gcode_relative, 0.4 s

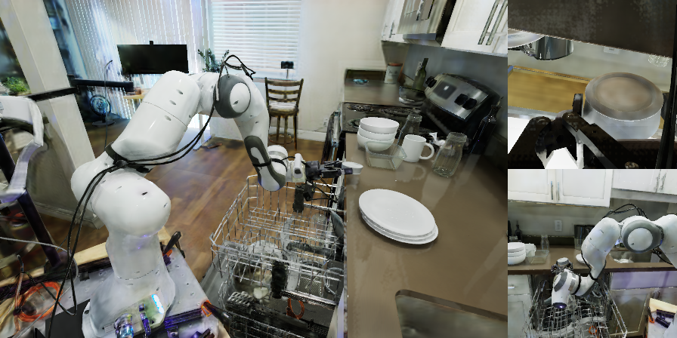R 741 -73 56, 57 -78 26, 82 54 -17, 72. Camera -25 -506 484, 52 71 -48, 81 -59 2

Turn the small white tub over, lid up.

G91 G1 X0.7 Y-0.8 Z-1.4 A-29.6 B29.3 C-19.2 S32.1
